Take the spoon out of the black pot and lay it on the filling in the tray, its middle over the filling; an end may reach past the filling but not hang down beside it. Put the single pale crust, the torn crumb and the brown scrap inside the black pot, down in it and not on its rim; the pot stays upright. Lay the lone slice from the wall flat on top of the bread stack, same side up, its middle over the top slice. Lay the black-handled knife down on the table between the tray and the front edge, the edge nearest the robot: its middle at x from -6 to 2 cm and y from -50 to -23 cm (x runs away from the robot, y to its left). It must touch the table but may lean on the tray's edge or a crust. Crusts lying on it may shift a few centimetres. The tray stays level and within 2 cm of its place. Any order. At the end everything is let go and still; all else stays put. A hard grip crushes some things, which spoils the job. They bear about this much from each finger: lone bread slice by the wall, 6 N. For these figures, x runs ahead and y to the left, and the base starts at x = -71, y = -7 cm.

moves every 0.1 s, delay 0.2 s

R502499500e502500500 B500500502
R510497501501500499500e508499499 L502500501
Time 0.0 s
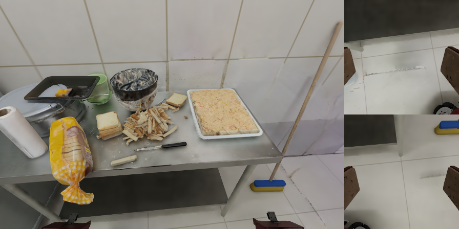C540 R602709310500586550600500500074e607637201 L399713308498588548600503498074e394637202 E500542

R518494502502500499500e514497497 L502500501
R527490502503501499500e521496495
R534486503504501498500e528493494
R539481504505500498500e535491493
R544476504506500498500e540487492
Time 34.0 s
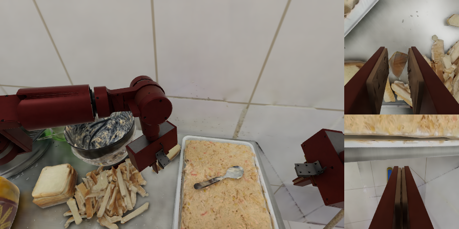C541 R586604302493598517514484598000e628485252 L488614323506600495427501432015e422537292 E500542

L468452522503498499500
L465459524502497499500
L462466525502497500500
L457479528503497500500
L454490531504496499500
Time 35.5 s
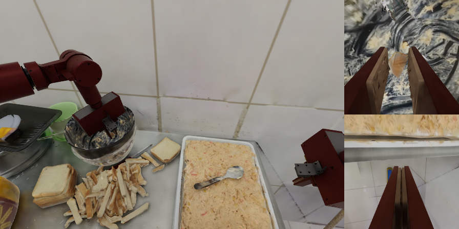C541 R586604302493598517514484598000e628485252 L447616353508599507434510426015e396540294 E500542

L501530500
L501523499
L500513500
L499507500
L500503500500500500517
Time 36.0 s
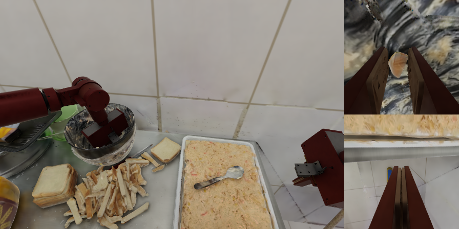C541 R586604302493598517514484598000e628485252 L447633353508599506434510426015e396549295 E500542

L500501499500500500517
L500500500500500500506
hold
hold
hold
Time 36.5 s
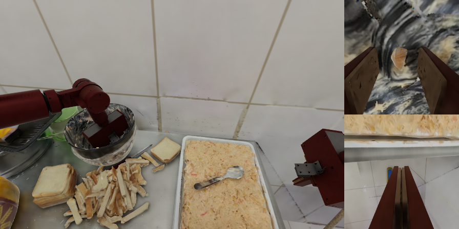C541 R586604302493598517514484598000e628485252 L447633353508599506434510425032e396547294 E500542

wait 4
L499479500
L499457499
L499445500
L499444500
L497443498
L495442495500498499500
L486451487500494499507
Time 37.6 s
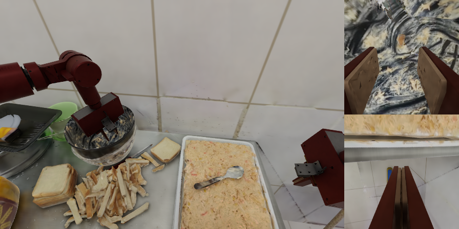C541 R586604302493598517514484598000e628485252 L445608352507600506434509425032e393536293 E500542

L478460479499490500507
L467474469498485500512
L460485461498481499510
L455495457498480499511
L453501456498479500508
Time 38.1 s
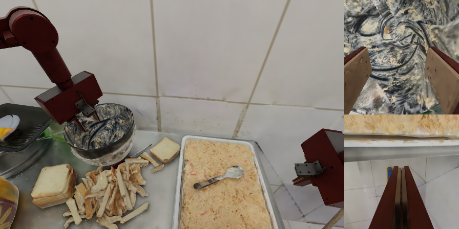C541 R585604302493598517514484598000e628485252 L432590339507600506453508412048e378525285 E500542

L453508456498479500507
L454513457498480500505
L456521458497481500500
L458526460498481499500
L463534464498483499500
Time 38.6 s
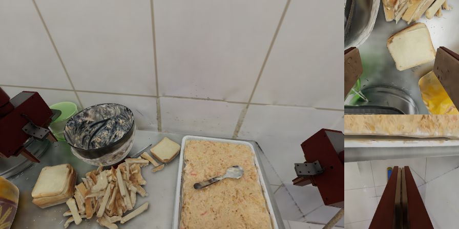C541 R585604302493598517514484598000e628485253 L409595316505600503490504401060e350529270 E500542

L467541467498485500500
L475542475499488500500
L481541482499491500500
L488530488499495500500
L493520493499497500500
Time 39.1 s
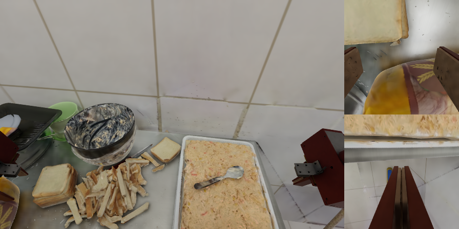C541 R585604302493598517514484598000e628485252 L393615301505600503515502401060e335540256 E500542

L497510497
L499503499e499508500
Le500506500
hold
hold
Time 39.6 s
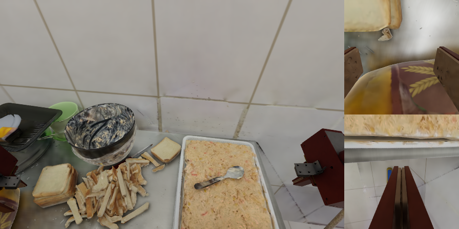C541 R585604302493598517514484598000e628485252 L392620299505600502518501402060e333545253 E500542

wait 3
L501513504
L501526507
L501529506
L501527506
L500524505
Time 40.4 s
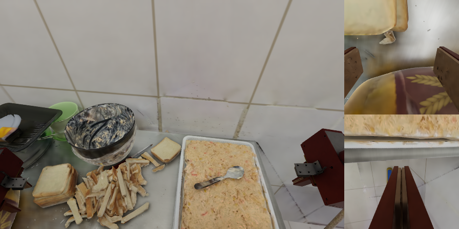C541 R585604302493598517514484598000e628485252 L392628301505600502518501402060e333548255 E500542

L500522503e502517503
L501516501e501517501
L501513499
L501508500
L500505500
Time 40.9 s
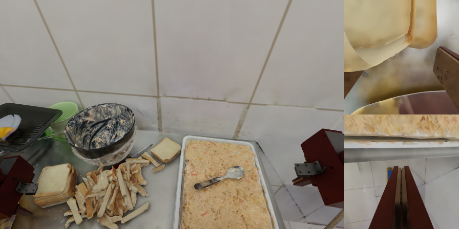C541 R585604302493598517514484598000e628485252 L392638303505600502518501402060e334554256 E500542

L500503500
hold
hold
hold
hold
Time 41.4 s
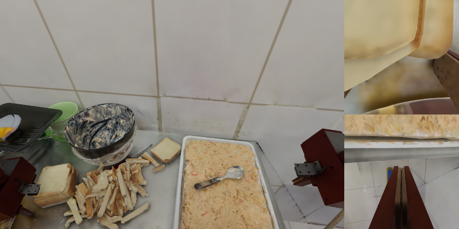C541 R585604302493598517514484598000e628485252 L392639303505600502518501402060e334555256 E500542

L500501500
L500502500
L500502500
L500502500
L500502500e500509499
L500502500e500511498
L500500500
L500500500
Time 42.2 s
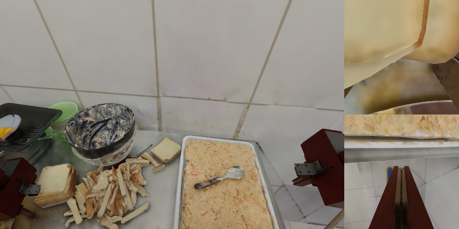C541 R585604302493598517514484598000e628485252 L392640303505600502519501402061e334557256 E500542

hold
hold
L500500500500500500494
L500500500500500500494
L500500500500500500489
L500500500500500500489
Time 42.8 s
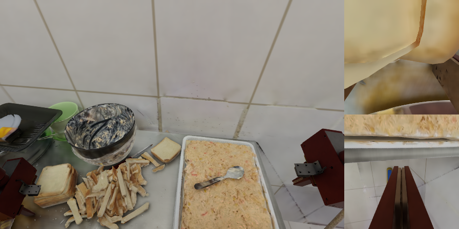C541 R585604302493598517514484598000e628485252 L392640303505600502518501402057e334558256 E500542

L500500501500500500489
L500500500500500500489
L500500500500500500489
L500500500500500500489
L500500500500500500489
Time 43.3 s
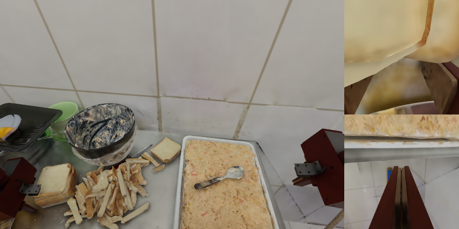C541 R585604302493598517514484598000e628485252 L392640303505600502518501402036e334558256 E500542

L500500500500500500489
L500500500500500500489
L500500500500500500489
L500500500500500500489
L500500500500500500489
